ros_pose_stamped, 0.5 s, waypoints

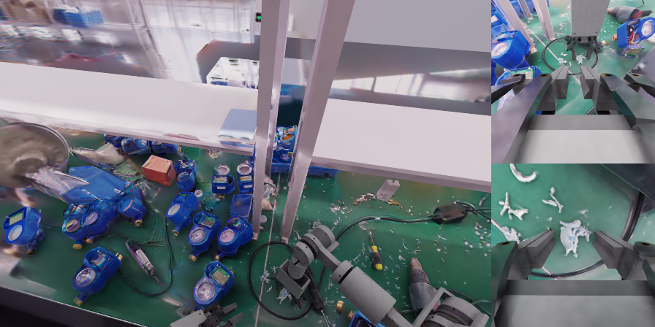R 374 -156 13, 0 0 -100, -73 -68 0, 58. L 278 24 176, 47 -60 -64, -79 -62 1, 17. Base. Camera 106 -2 954, 71 -1 -71, 0 -100 1
right_pose: {position: {x: 0.3736, y: -0.1559, z: 0.0130}, orientation: {x: -0.917, y: 0.399, z: -0.001, w: 0.001}}
right_gripper: {position: 0.0585}
left_pose: {position: {x: 0.2781, y: 0.0240, z: 0.1756}, orientation: {x: 0.816, y: -0.395, z: 0.379, w: 0.187}}
left_gripper: {position: 0.0174}
base: {forward: 0.0000, left: 0.0000, turn_left: 0.000}

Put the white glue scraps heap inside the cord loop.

right_pose: {position: {x: 0.3741, y: -0.1575, z: 0.0224}, orientation: {x: -0.918, y: 0.397, z: -0.002, w: 0.000}}
right_gripper: {position: 0.0602}
left_pose: {position: {x: 0.2780, y: 0.0241, z: 0.1756}, orientation: {x: 0.816, y: -0.395, z: 0.378, w: 0.187}}
left_gripper: {position: 0.0188}
